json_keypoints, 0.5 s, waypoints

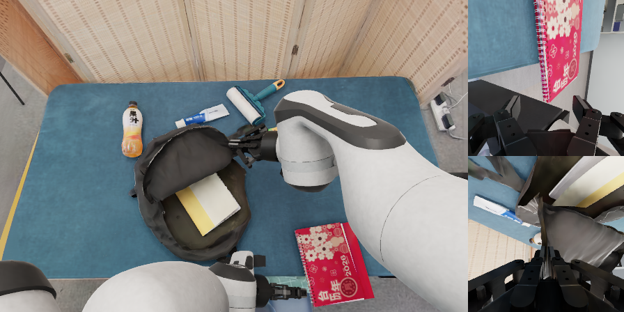R 538 9 203, 29 77 -57, -93 38 3, 4. L 174 -151 52, -4 -81 -58, 3 -58 81, 66. Camera 220 -11 863, 39 3 -92, 3 -100 -2
{"right": {"points": [502.5, -82.9, 272.1, 548.8, 4.5, 203.1, 526.8, 13.5, 203.8]}, "left": {"points": [179.1, -52.8, 121.7, 175.7, -175.6, 87.4, 173.0, -125.5, 17.1]}}

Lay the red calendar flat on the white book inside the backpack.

{"right": {"points": [502.7, -82.8, 272.2, 547.2, 5.3, 203.2, 528.4, 12.9, 203.7]}, "left": {"points": [170.8, -80.4, 108.0, 167.3, -203.9, 76.7, 168.0, -156.0, 5.5]}}
